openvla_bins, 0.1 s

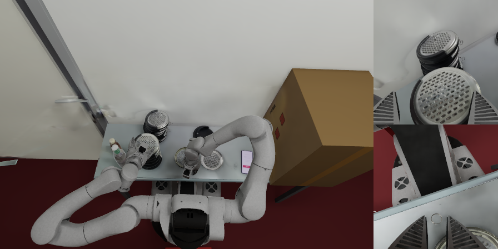R 22 294 1306, -3 53 85, -94 -31 16, 31. L -246 112 1187, 1 -34 94, 85 50 17, 119. Camera 1295, 3 -53 -85

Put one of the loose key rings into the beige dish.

129 127 129 129 129 129 69 128 128 128 128 128 128 253
